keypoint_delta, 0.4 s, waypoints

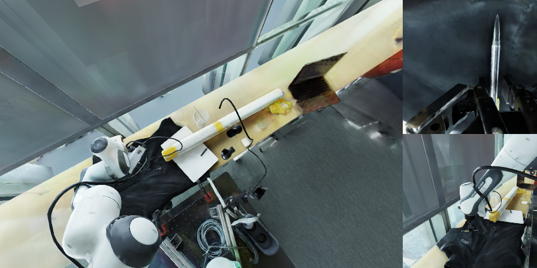R -382 964 172, 0 100 0, -42 0 -91, 25. Camera 986, 2 94 33, 100 -2 0

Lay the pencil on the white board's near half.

R501499498490500479511500523
